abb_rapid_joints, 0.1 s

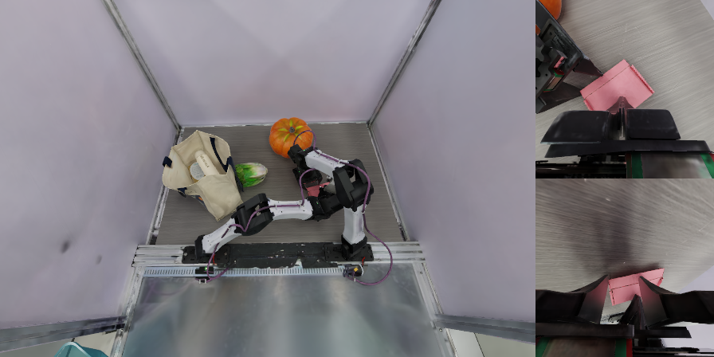R joints 29 115 81 -55 18 11, 321 -181 29, 17 -26 -95, 28 -91 30, 60. L joints -75 139 108 -14 -43 -34, 250 -238 44, 78 -33 -53, -39 -92 0, 0. Camera -170 16 951, 50 2 -87, -1 -100 -3
T_ROB_R: MoveAbsJ [29.0,114.9,81.2,-54.8,18.2,11.1], vmax, fine, tool0;
T_ROB_R: g_MoveTo 60.2;
T_ROB_L: MoveAbsJ [-74.5,138.6,107.6,-13.7,-42.6,-33.6], vmax, fine, tool0;
T_ROB_L: g_MoveTo 0.0;

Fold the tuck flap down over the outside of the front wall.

T_ROB_R: MoveAbsJ [29.1,114.9,84.2,-58.3,18.3,11.5], vmax, fine, tool0;
T_ROB_R: g_MoveTo 60.4;
T_ROB_L: MoveAbsJ [-74.8,138.8,108.4,-15.3,-42.2,-33.4], vmax, fine, tool0;
